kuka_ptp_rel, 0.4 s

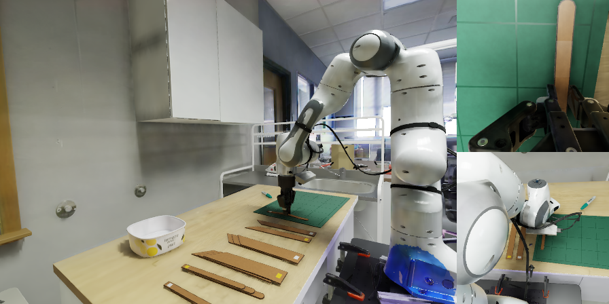R joints 0 1 -15 -150 0 152 -12, 423 -113 21, 1 0 -100, 6 100 0, 16. Camera 49 797 362, 60 -80 -7, -80 -60 -4

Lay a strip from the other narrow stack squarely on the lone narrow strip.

PTP_REL {A1 0.06, A2 -0.05, A3 0.01, A4 -0.17, A5 -0.53, A6 0.18, A7 0.58}
GRIP(39.0)
